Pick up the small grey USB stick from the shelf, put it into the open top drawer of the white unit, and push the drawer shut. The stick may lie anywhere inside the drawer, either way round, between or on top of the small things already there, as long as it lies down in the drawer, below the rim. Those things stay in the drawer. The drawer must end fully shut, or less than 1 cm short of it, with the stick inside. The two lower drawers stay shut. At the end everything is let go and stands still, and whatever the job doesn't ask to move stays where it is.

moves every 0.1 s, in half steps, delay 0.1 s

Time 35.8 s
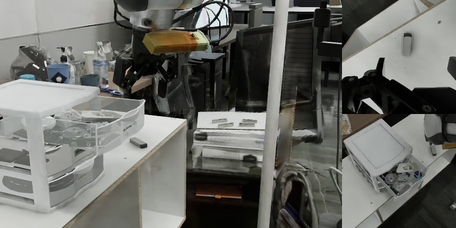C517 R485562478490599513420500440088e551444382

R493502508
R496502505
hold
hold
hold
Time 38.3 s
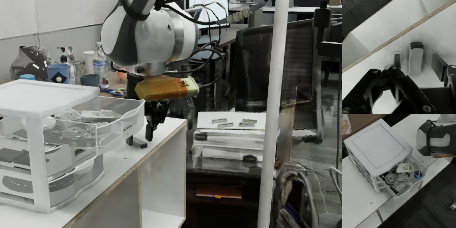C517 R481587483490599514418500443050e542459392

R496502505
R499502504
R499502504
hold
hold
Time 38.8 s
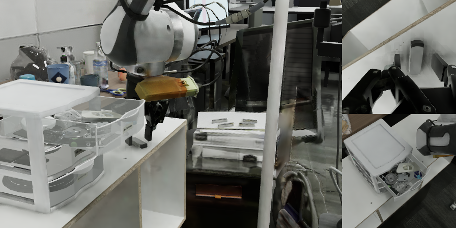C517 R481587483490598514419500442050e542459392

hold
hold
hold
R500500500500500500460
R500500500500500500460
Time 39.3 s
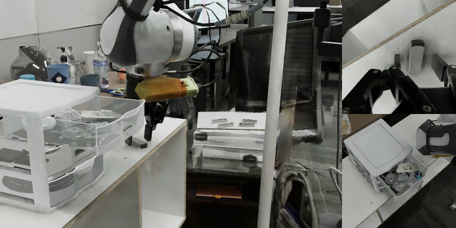C517 R480587483490598514419500441048e541460392

R502500501500500500460
R502500501500500500462
R502500501500500500471
R500500500500500500480
R503478497500500500484
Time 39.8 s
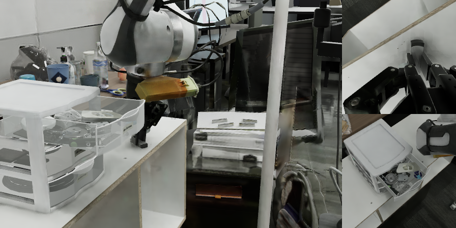C517 R481587484490598514419500441016e542459392

R504458493500500500484
R509416484500500500484
R516378476
R521348452497494497490
R525334430495488494490
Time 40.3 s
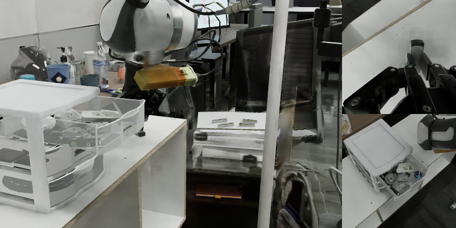C517 R479575485488598516420499441016e545454388

R524338401495478494490
R522348379495468494490
R517368355495456494490
R513384339496446493490
R509406325498436493490
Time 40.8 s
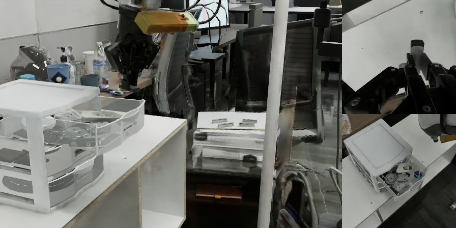C517 R476548469485598513434499425016e557439377

R506422316497428495490
R504444309497420495490
R506462307500414494490
R508478316502414494490
R509490327502416494490
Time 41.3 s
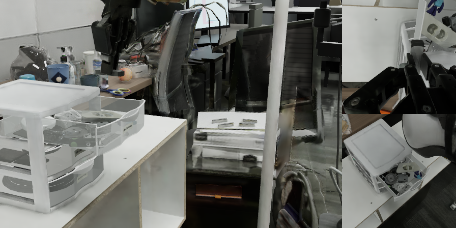C517 R470537437481598504478499402016e568430366

R514510358502430494490
R516524384500440494490
R520550429499462496490
R520568462499478498490
R519572487500490500490
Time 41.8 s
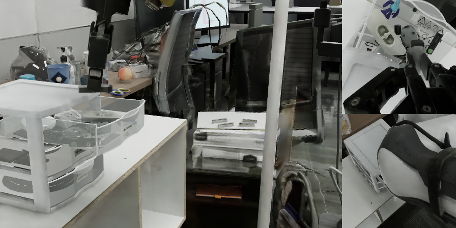C517 R469541418482598497514500401016e572428362

R515570498
R512558502
R511546503
R510528501
R511516499
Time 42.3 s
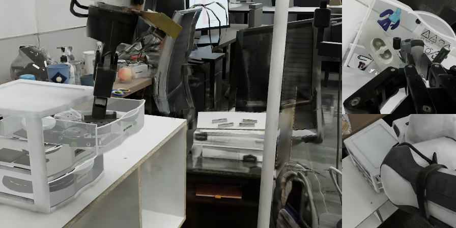C517 R470552419483598497516500401016e568429364

R509506497
R510502495
R510502495
R510502495
R510502495
R507500496
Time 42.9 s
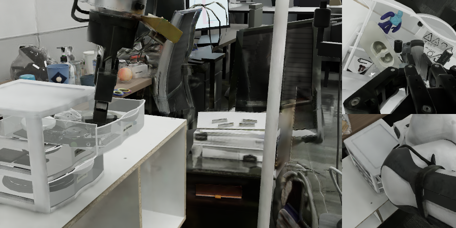C517 R470553419483598497516500401016e567430364

R506498495
R505496497
R503494497
R502494499
hold
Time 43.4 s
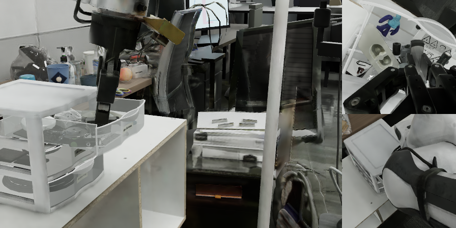C517 R471553419482598497515500401016e568429364

hold
hold
hold
hold
R500502500501500498514
R498502499501500498511
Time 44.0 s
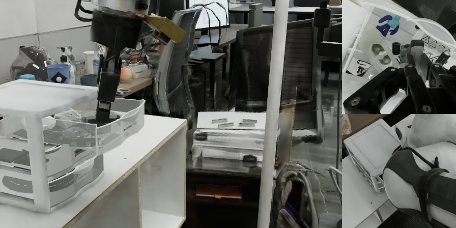C517 R471552419482598497515500401016e568429363

R498502499501500498511
hold
hold
hold
R505482497501502498500
R509460497500504500500
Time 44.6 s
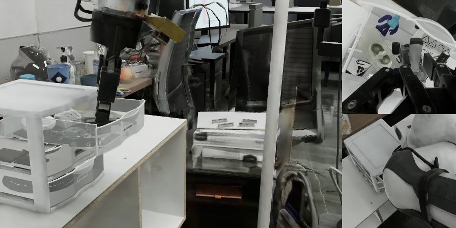C517 R471552418482598497516500401027e570429363

R525430493500512500500
R540406487499520502500
R567416479499536504500
R591438469500550506500
R612468463500560508482
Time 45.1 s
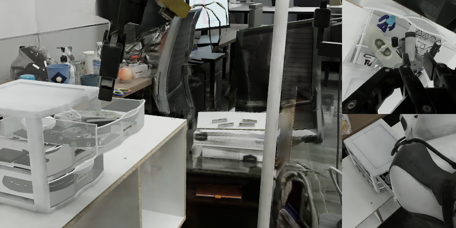C517 R476540418480598500501500400027e579426359

R618486463501564511482
R601512470503558511475
R580532476503550511485
R543554488504534507493
R515570498505520506500
